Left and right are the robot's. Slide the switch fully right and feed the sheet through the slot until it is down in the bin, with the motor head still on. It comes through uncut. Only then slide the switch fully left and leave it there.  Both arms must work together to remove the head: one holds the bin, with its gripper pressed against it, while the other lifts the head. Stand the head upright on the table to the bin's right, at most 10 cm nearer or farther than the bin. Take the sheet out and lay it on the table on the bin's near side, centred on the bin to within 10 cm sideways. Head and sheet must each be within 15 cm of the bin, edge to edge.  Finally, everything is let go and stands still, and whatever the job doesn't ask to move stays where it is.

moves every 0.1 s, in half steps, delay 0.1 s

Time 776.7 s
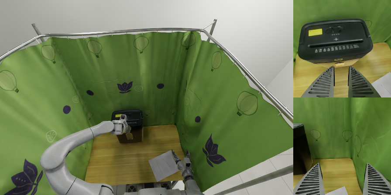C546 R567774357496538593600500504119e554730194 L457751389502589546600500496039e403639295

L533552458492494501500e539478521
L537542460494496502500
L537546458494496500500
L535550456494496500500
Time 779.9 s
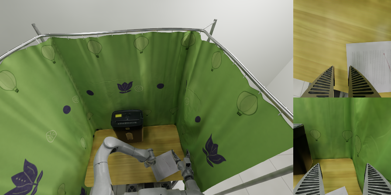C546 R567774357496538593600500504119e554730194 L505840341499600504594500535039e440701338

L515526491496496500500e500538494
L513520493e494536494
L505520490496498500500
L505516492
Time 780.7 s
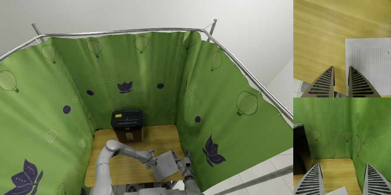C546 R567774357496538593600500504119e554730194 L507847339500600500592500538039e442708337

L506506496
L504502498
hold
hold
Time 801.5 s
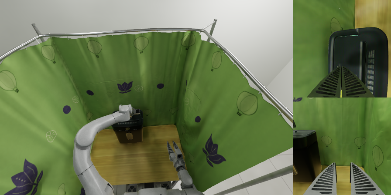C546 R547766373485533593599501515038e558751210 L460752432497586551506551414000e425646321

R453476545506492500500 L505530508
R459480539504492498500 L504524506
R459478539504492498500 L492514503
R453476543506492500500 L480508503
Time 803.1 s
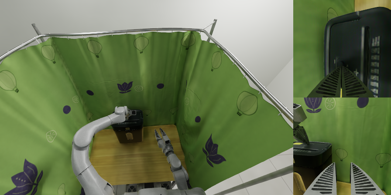C546 R522755394471525593596500529038e556770243 L450758433497586551506551414000e420650321

R491496509 L492500497
R491496507 L492500497
R491496507502498500500 L492500497
R494498506 L494500498
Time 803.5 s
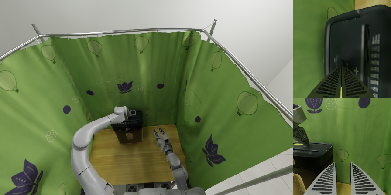C546 R520755396470524592595500530038e556771245 L450758433497586551506551414000e419650320

R496498504 L496500498
L496500498
L496500498
hold
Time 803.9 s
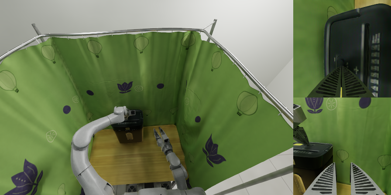C546 R520755396470524592595500531038e556771245 L449758433497586551506551414000e419650320

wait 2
L498498500
L494498500
L492498499
L492500499
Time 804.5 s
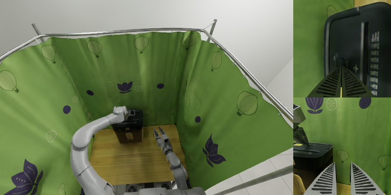C546 R520754396470524592595500531038e556771245 L448758433497586550506550414000e418650320

L494500500
L494498500
L492498501
L492498501
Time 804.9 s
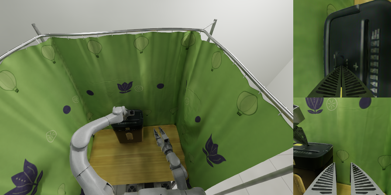C546 R520754396470524592595500531038e556771245 L447758433497586550506550414000e417650319

L492500499
L490498501
L496494500
L502490500
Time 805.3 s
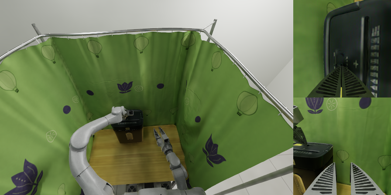C546 R520754396470524592595500531038e556771245 L445757433497586550506550414000e417650319

L504488500
L504488500
L504486500
L504486500
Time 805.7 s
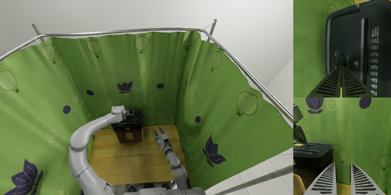C546 R520754396470524592595500531038e556771245 L446755432497586550506550414000e417649318

L502486500
L498486498
L494486498502502500500
L494488498
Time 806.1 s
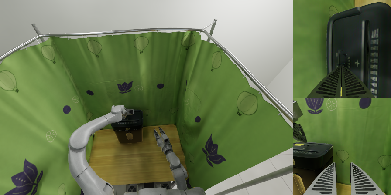C546 R520754396470524592595500531038e556771245 L446753432497586551505551414000e416648317

L494488498502502500500
L496488498504502500500
L496488498
L494486500504502500500
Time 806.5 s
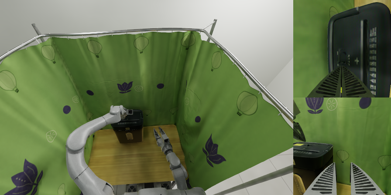C546 R520754396470524592595500531038e556771245 L445751431498585552504552415000e415647315

L494486500
L496488500502504498500
L494490502506506498500e477506486
L492492497506506498500
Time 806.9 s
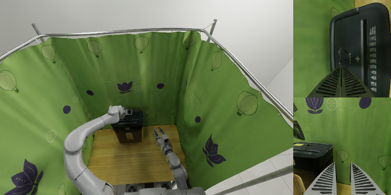C546 R520754396470524592595500531038e556771245 L444749431499584554502554416000e412647313

L494490498508506499500
L492488499508506501500
L492490499508508501500
L494488500508508499500
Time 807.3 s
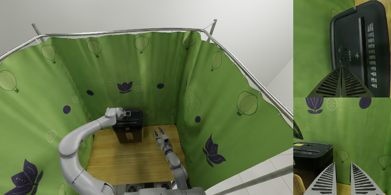C546 R520754396470524592595500531038e556771245 L442748430502582558497558418000e407647309

L496490500506506498500
L494490500508504499500
L494490500508506499500
L492488497508508499500
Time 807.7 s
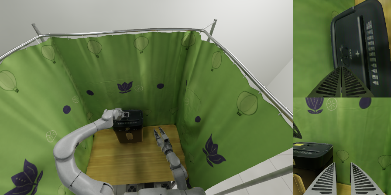C546 R520754396470524592595500531039e556771245 L441746430505579561494561421000e403648306

L492486499508508499500
L494488500508506499500
L494488500508506499500
L494490500506506498500
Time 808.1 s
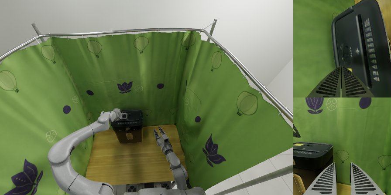C546 R520754396470524592595500531039e556771245 L439745429508576565491565425000e399650302

L498492502
L500496502
hold
hold
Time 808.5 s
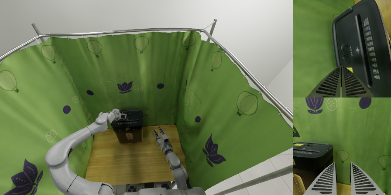C546 R520754396470524592595500531039e556771245 L439744429510575566490566426000e397650301

L502496502
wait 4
L522512507492490501500
L543524515482482501500
L547538515478478502500
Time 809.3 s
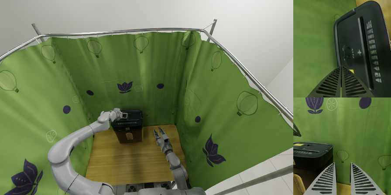C546 R520754396470524592595500531039e556771245 L443744431506578563495563423000e403649305

L541540511478480502500
L530532506484486503500
L522528505488490503500
L518528503490490501500
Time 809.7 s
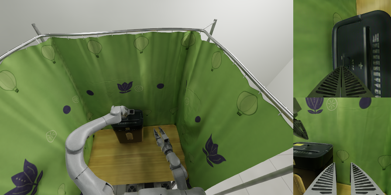C546 R520754396470524592595500531039e556771245 L450749434499584554502554416000e416647316

L516526503490492499500
L512524501492492499500
L508516499494494500500
L504516496
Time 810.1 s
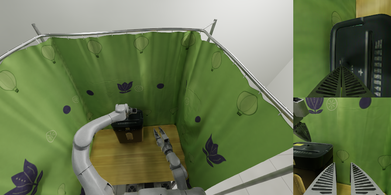C546 R520754396470524592595500531039e556771245 L453753435496586551506551414000e421649321

L500516496
L500516498
L500516500
L500516500e494514506
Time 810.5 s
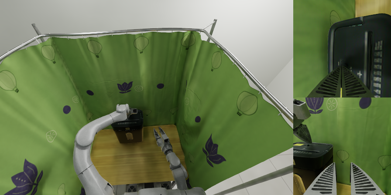C546 R520754396470524592595500531039e556771245 L453755435496586550506550414000e422650322

L500512498e494512506
L494512496
L496506496
L496502496
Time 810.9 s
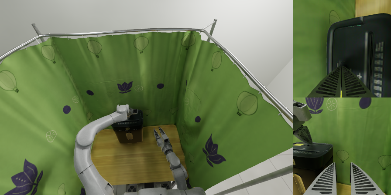C546 R520754396470524592595500531039e556771245 L454756435497586550506550414000e422651323

L496502498
L496502498
hold
L498502500
L498504500
L498504500
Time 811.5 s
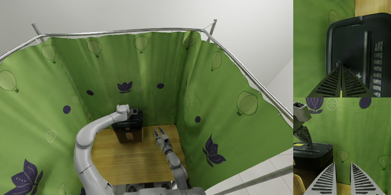C546 R520754396470524592595500531039e556771245 L453757435496587550506550413000e422651323

L498504500
L500504500
L500504500
L500504500
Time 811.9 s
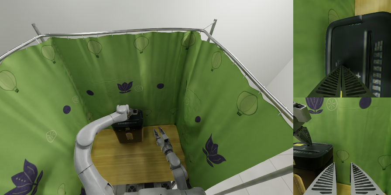C546 R520754396470524592595500531039e556771245 L453757435496587549507550413000e422652323

L500506500
L500506500
L500506500
L500504500
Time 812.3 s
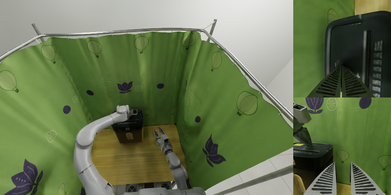C546 R520754396470524592595500531039e556771245 L453758435496587549507550413000e422652323

L500504500
L500506500
L500506500
L500506500
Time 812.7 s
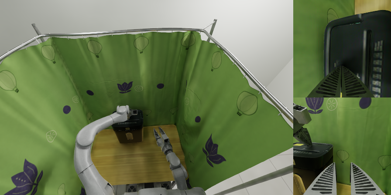C546 R520754396470524592595500531039e556771245 L453759435496587549507550413000e421653323

L500506500
L500506500
L500504500
L500504500
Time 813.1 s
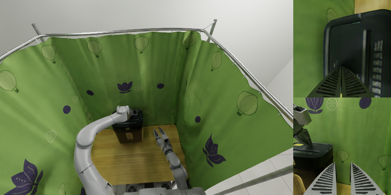C546 R520754396470524592595500531039e556771245 L453760435496587549507550413000e421653323

L500506500
L500506500
L498506500
L500500500
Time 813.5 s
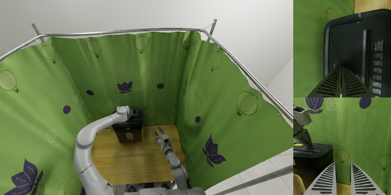C546 R520754396470524592595500531039e556771245 L453760435496587550507550414000e421653323

hold
L500500498
hold
L496498498
L490496497
L490496499
L492498499
L494498500
L492498499
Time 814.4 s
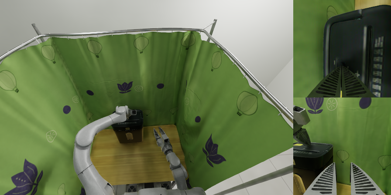C546 R520754396470524592595500531039e556771245 L450759435496587550507550414000e420653323

L494500500
L494500500
L492500499
L492500499
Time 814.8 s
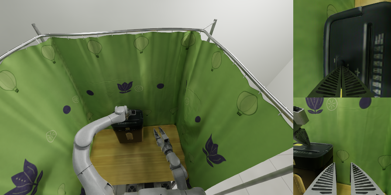C546 R520754396470524592595500531039e556771245 L449759435496587550507550414000e419653322

L494498498
L494498498
L496500500
L496500500
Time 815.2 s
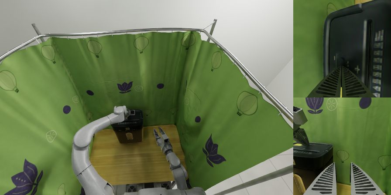C546 R520754396470524592595500531039e556771245 L447759434496587550507550414000e418653322

L494500500
L494500500
L494500500
L492500499
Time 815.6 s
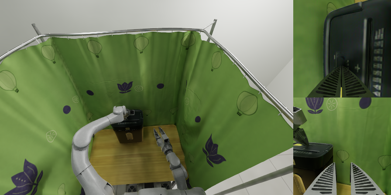C546 R520754396470524592595500531039e556771245 L447759434497587550507550414000e418653321

L490500499
L500500500
hold
hold
